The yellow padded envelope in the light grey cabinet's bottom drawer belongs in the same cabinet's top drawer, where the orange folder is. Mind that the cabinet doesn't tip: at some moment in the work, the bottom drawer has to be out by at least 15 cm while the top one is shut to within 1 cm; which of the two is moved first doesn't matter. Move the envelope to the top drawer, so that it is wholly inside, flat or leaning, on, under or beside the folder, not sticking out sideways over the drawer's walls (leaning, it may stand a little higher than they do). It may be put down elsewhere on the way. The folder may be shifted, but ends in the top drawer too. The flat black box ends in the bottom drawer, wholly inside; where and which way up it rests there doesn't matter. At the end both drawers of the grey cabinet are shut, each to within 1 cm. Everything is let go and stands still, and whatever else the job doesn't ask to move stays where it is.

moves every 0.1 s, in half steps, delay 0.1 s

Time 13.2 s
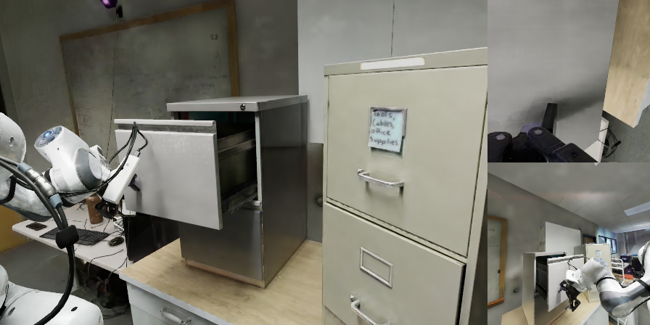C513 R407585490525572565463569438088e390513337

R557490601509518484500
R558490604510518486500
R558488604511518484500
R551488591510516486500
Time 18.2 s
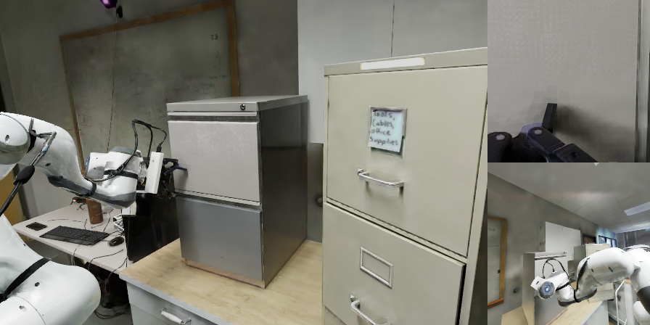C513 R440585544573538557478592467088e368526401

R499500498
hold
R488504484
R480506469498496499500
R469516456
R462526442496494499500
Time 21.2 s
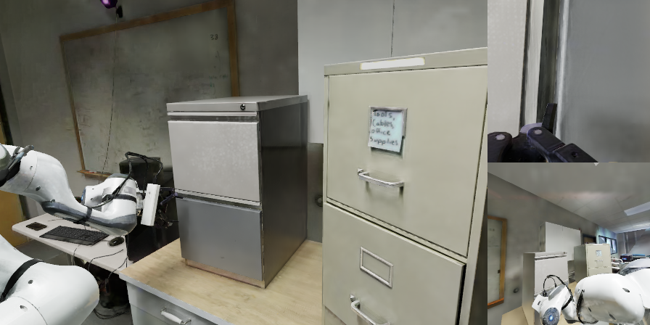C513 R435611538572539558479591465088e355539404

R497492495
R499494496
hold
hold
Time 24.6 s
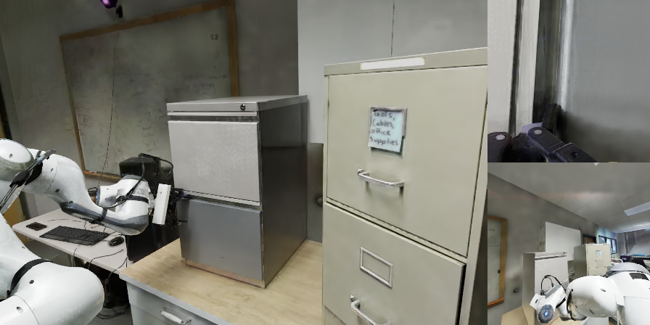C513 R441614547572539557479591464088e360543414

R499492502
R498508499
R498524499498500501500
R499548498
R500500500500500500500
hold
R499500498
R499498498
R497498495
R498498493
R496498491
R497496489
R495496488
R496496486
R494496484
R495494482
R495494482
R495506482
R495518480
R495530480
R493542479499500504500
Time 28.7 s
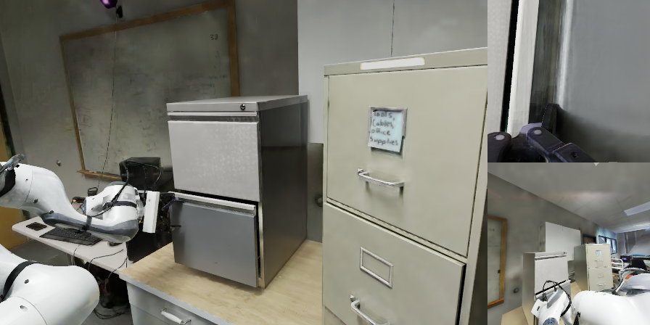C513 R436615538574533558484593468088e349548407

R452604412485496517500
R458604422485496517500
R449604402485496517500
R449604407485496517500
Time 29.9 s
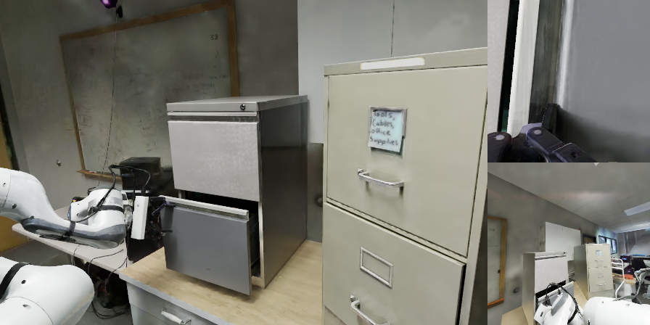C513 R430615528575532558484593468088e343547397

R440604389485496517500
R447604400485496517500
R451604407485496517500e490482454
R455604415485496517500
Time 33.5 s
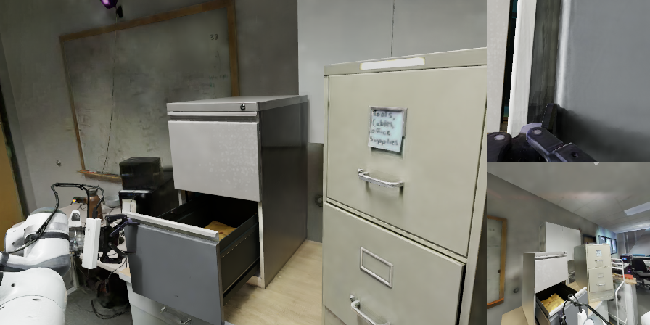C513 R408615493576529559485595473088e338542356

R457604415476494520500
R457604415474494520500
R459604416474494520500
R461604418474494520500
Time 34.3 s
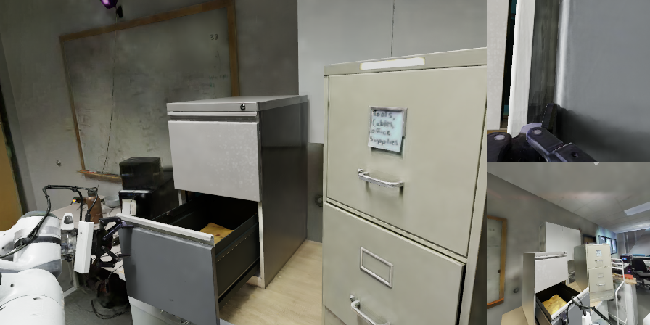C513 R406615488575529559484595473088e340540350

R472604436474494518500
R472604436474494518500
R472604436474494518500
R472604436474494518500
R474586439474494518500
R476568443476494518500
R478550446477496516500
R487532451479496515500
R500500500500500500500
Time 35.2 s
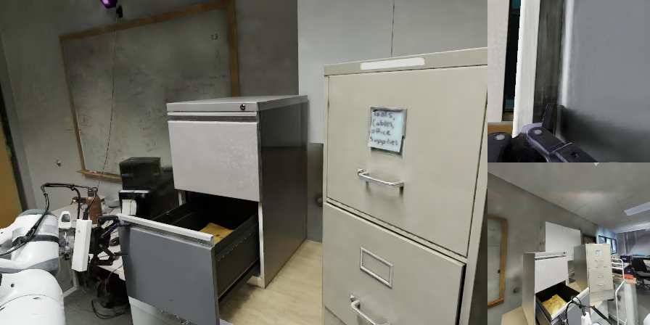C513 R403614489574530561484595473087e341539349

R500500500
R508502502
R511502497
R515502492
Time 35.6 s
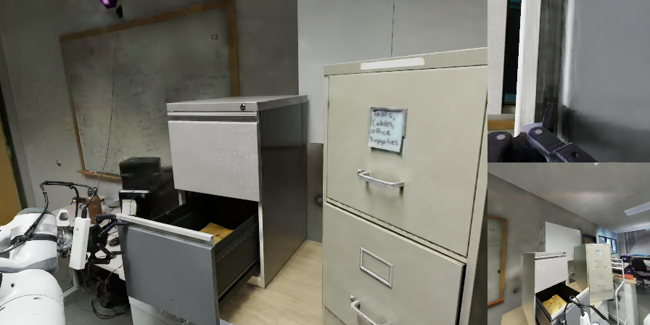C513 R401613490572531561483594472087e341539350

R516502488
R516502488
R516502488
R510500474498502499500
R503500459494504500500
R497496445491504502500
R492492433486504504500
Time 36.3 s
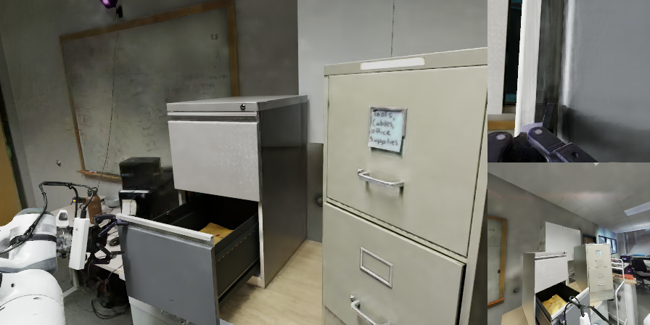C513 R400613490573531561484595472087e342538348

R495478424476502512500
R502476413467500520500
R522478421460490532500
R538484432456482539500
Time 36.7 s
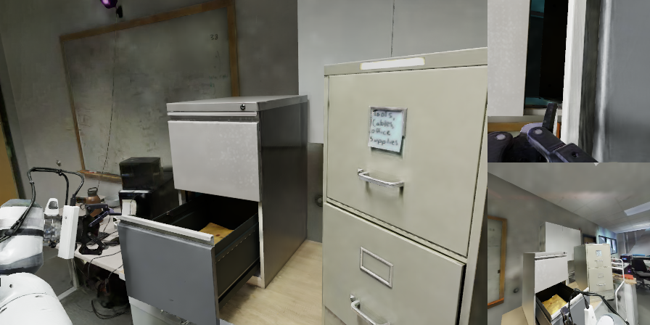C513 R399600484573532560482594471087e351533337

R551490444456474546500
R550496456457468548500
R544496462459464549500
R536496469462460547500
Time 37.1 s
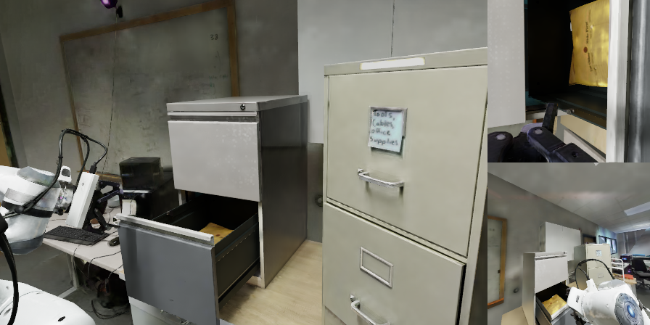C513 R408585478559553561468585457087e373524325

R532496476464458546500
R531496480467458545500
R537514500469462543500
R543534518469464543500
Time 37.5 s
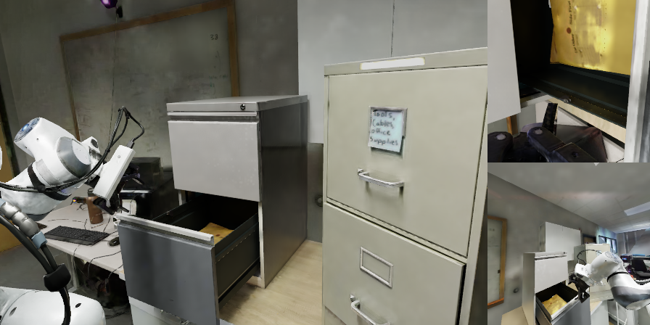C513 R417574476534570563458571444087e394521318

R525554522472472532500
R523574538473474530500
R523586550473476530500
R524590555473476530500
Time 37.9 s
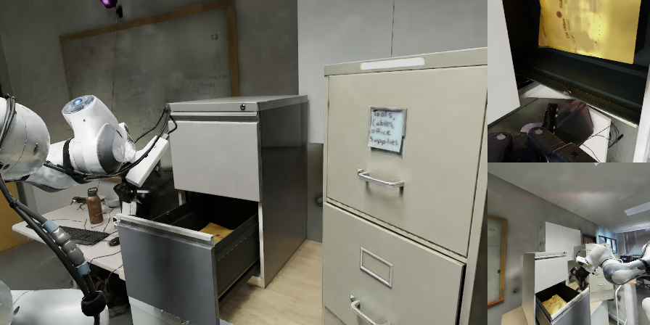C513 R427571478514577562453561436087e409520320

R534590564475476530500
R535590568474474532500
R532586565475476528500
R532592565476476526500
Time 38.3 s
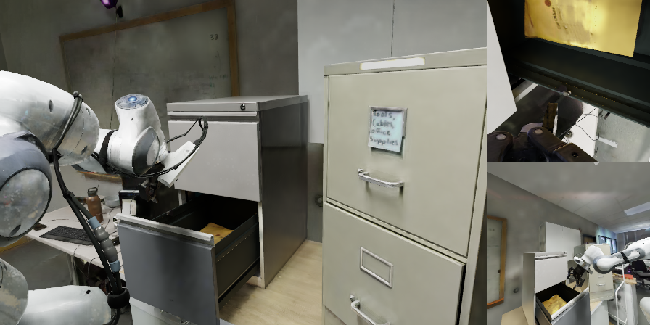C513 R436575485496580560448549430087e419516330

R530596564476476526500e556474634
R526598563476476525500e544478637
R516616554477480514500
R503628547478484504500
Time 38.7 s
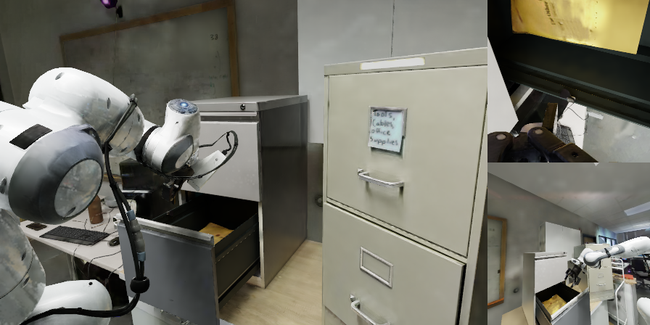C513 R446581493479580556446538425087e428514343

R494642538478488496500
R484620529481490495500
R485624525484492489500
R486628521485494485500
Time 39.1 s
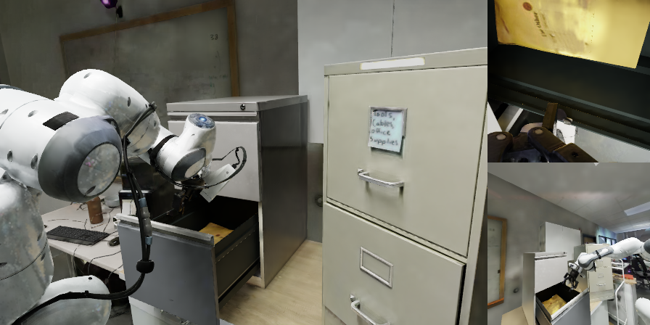C513 R449592497475582551447532421087e430512354

R487640517486496484500
R485626510485496485500
R484628506485496485500
R485626502487496486500
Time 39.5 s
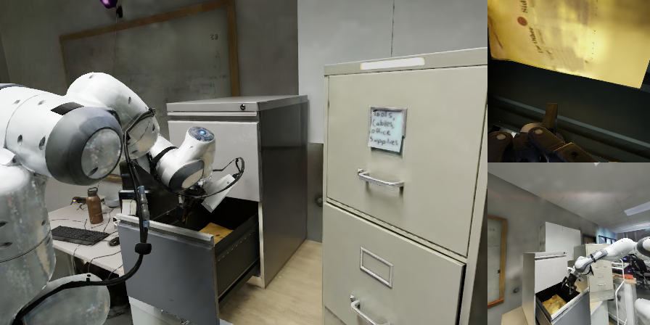C513 R449603501478584549447532421087e427511363

R488622499488496484500
R489616495488496484500
R491602493488496484500
R494590492488496482500
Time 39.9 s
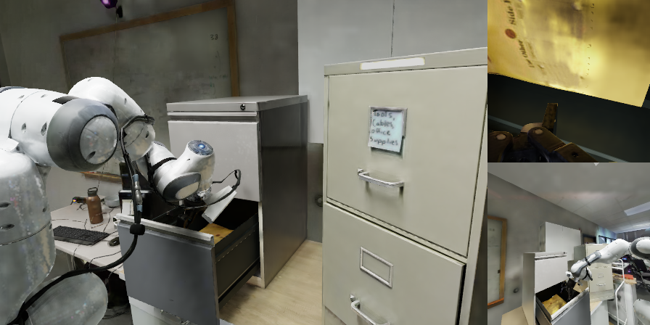C513 R449613503479585548447531421087e422510373

R498578491488496482500
R501566490488496482500
R501560490488496482500
R497558487487494486500
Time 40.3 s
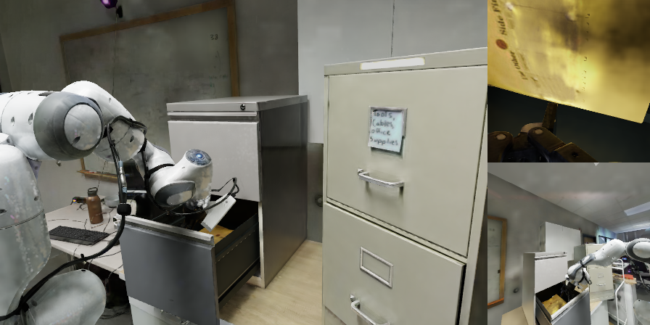C513 R449620504482586548447533421087e413510381

R493556488489494488500
R494556486488494490500
R494552484488494490500
R495546482490494491500
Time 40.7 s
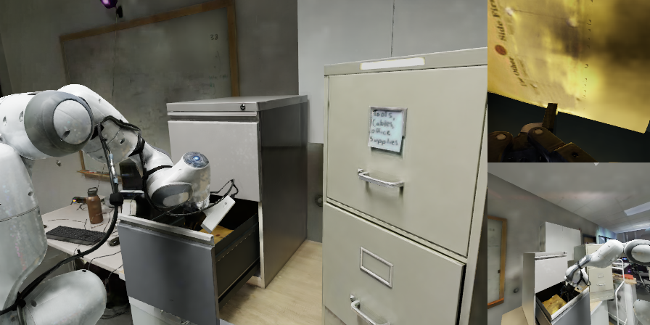C513 R449622504484587547448533421087e407511386

R493542481490494493500
R493540481491494493500
R493538481491494495500
R491538481491494495500
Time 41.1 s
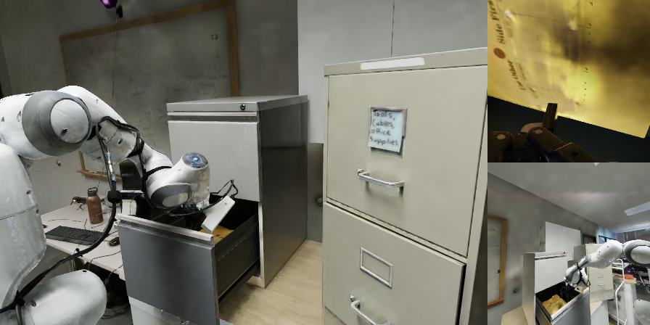C513 R449623504485587546449533421087e405511387

R493534481491496495500
R496528486493498494500
R497518489
R498510493
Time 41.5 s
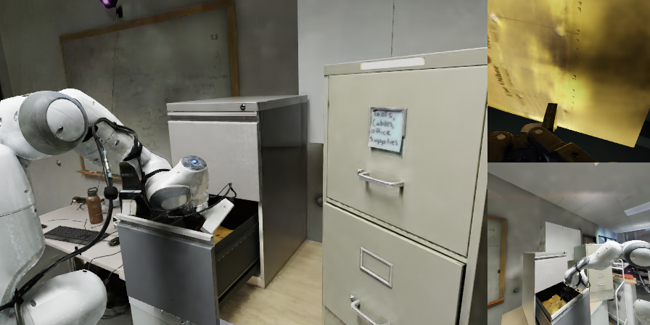C513 R449627503486589543451531418087e402512389

hold
R498496499
R498494501
R498494501
R499494502
R500494500
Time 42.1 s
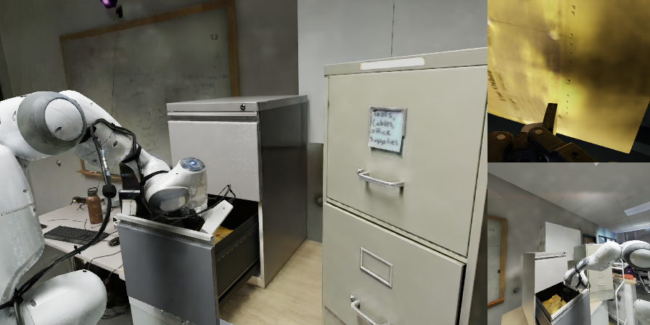C513 R448629502487590542452531418087e401512390

R500494500
R498496499
hold
hold
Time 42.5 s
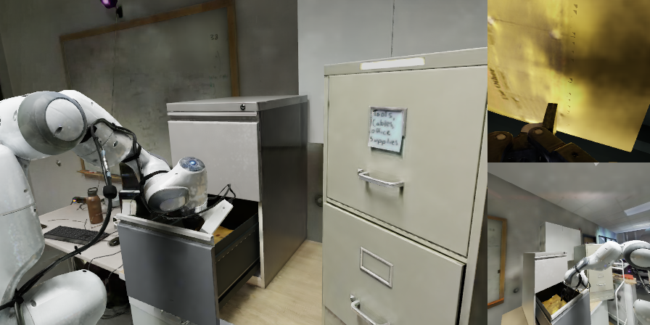C513 R448628502487589543451532419087e402512390

hold
hold
hold
hold
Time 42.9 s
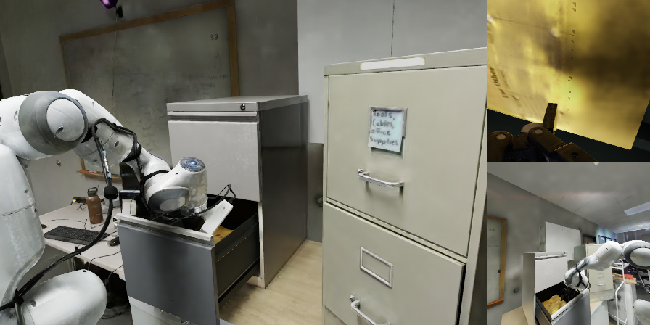C513 R448628502486589543451532419087e402512389

R498518501499500502500
R493536502
R489552501499498502500
R491564502
R498562501494498498500
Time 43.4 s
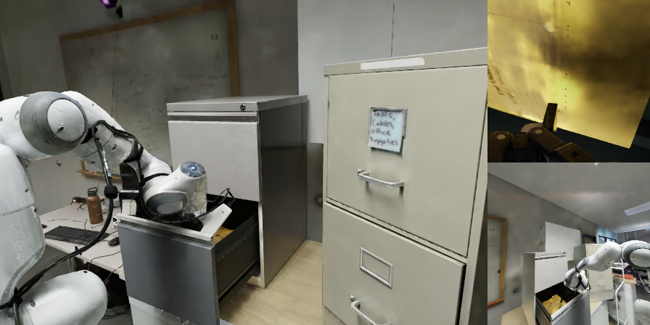C513 R446631502484588545451532419087e401512391

R503556503494498498500
R505550504494498498500
R507546506
R506542508
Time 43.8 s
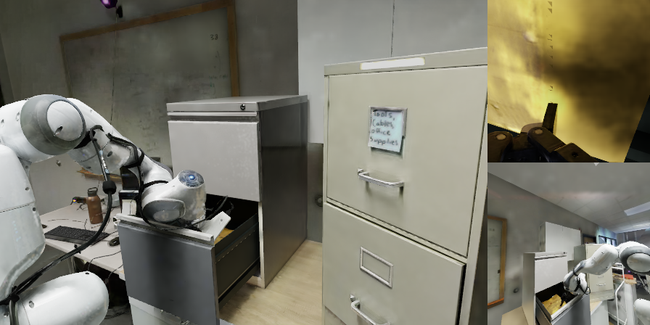C513 R445637501485588544451532419087e398514396

R506542510
R505542512
R505542512
R505534512
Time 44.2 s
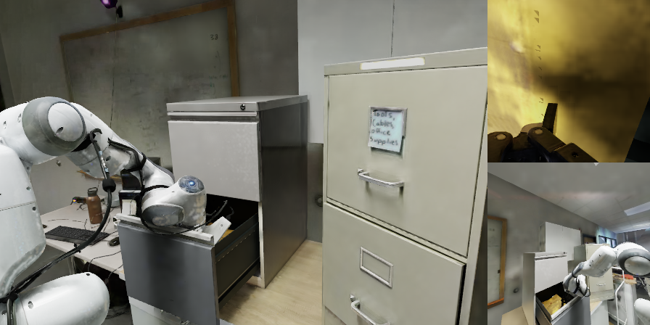C513 R445641501485588544451532419087e397516399

R506526514
R510518524
R514514531
R519514536
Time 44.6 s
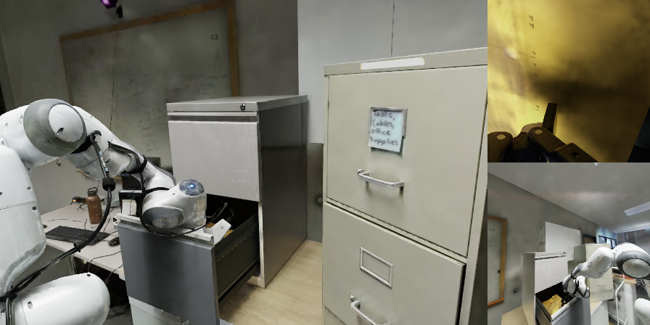C513 R446643501485589544452532419087e396517401

R522516539
R522518541
R522520541
R522522541498500501500
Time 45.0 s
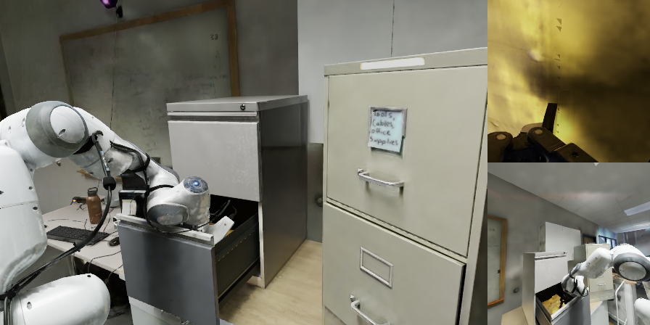C513 R448642505485588544452533419087e395519404

R522524541
R522522541
R519522543
R516508538502500501500
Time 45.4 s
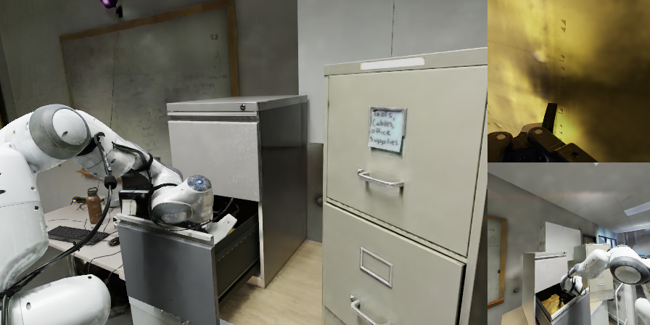C513 R451642509485588545452533419087e395521407

R514494533505500497500
R513478529508502494500
R514466525511502491500
R516452525511506482500
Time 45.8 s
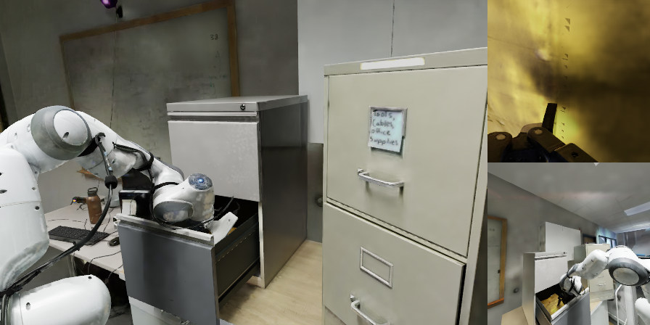C513 R451641511486588546453535419088e394521408

R514442523513508477500
R512438518511510474500e501476459
R509440513510512472500e501476459
R506442508510512474500
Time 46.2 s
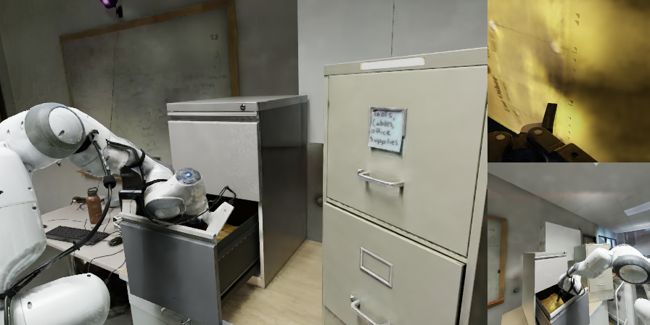C513 R453634514499586551455545423088e393519404

R506442508509514476500
R506444508509514476500
R509448507508514477500
R507452506507514477500
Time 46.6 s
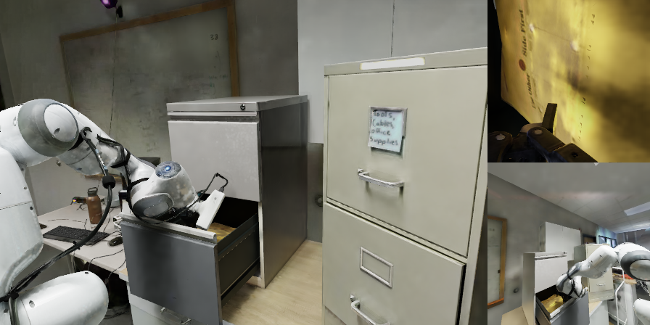C513 R455624516515582555458556429088e392517399

R505456504507514477500
R507456506505516476500
R510458507505516476500
R514460510503518474500
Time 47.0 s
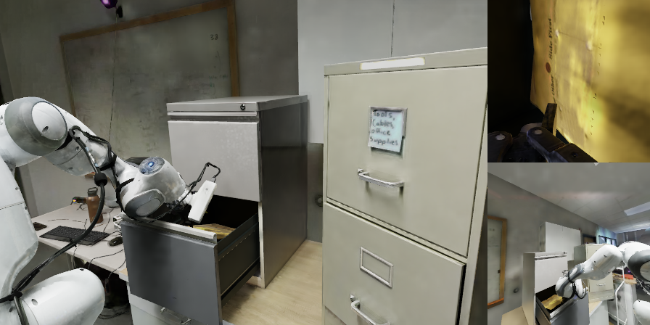C513 R455616517527577558460564434088e387516396

R517462513501518473500
R516474511500514479472
R514484510499510483472
R514492508497508489475
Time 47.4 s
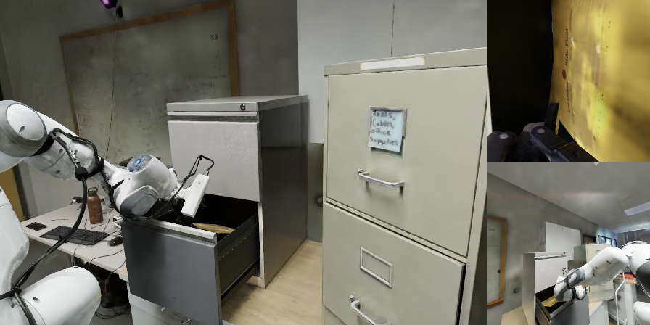C513 R455611518537573557462568437080e378519396

R514496508498506493486
R512496510497504495500
R507498510
R506498510
